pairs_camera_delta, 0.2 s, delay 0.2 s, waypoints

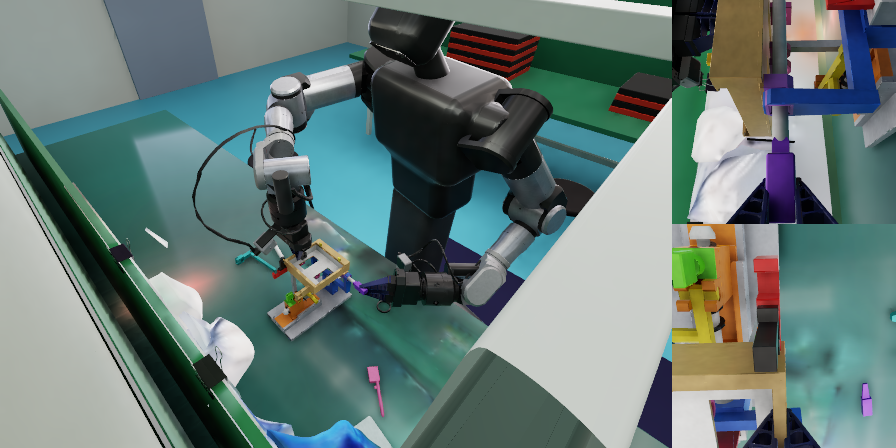R -108 91 992, 0 76 65, -68 -48 56, 6. L 70 169 945, -100 -4 5, 0 75 66, 16. Camera 871, 0 -76 -65

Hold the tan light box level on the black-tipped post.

R: position x=+0 y=-1 z=+0 grip=-6 | L: position x=-6 y=-3 z=+3 rotation rx=-0.1 ry=-0.1 rz=-0.1 grip=-16
